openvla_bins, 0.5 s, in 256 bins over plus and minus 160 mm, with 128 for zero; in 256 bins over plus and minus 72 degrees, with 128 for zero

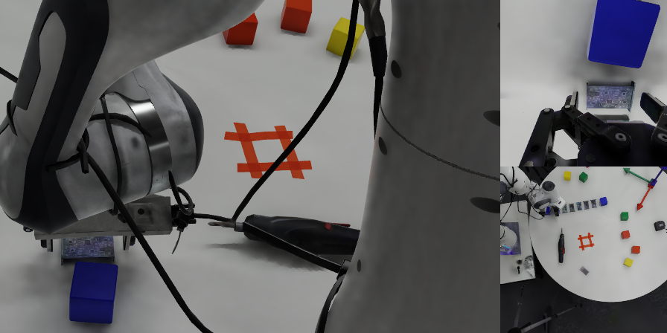R -200 99 828, -20 68 71, -96 0 -27, 84. Camera 701, 20 -68 -71

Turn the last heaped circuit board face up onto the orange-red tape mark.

131 119 119 128 128 128 255
